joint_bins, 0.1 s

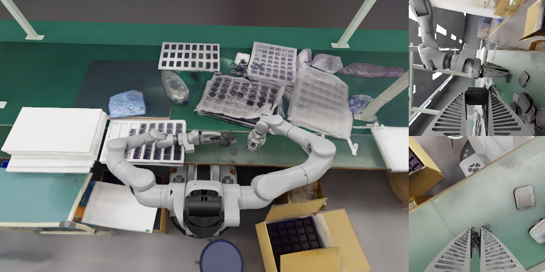R joints 23 -72 -132 -111 -15 20 63, 417 -314 23, 1 -1 -100, 50 87 0, 16. L joints 17 53 111 -88 34 -37 40, 434 -83 152, 10 -99 -2, -18 0 -98, 43. Camera -181 7 1311, 47 -1 -88, 1 -100 1

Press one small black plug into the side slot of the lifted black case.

129 129 126 128 128 128 128 35 128 128 128 128 128 128 128 83
